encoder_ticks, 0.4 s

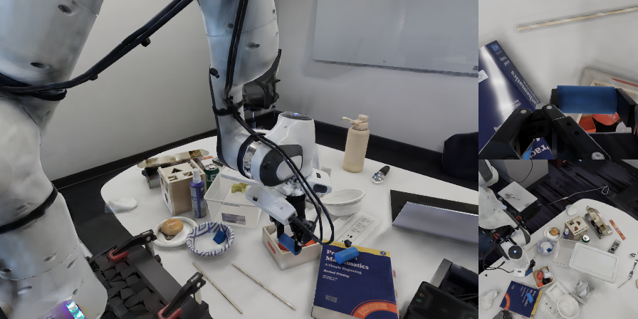R joints -22 34 4 -133 -14 167 2, 484 -135 122, 0 -1 -100, 15 99 -1, 60. Camera -17 -461 649, 63 64 -44, 70 -71 -2
1796,2431,2097,536,1893,3949,2070,60

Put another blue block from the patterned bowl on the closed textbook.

1658,2535,2129,756,1906,3826,1914,20
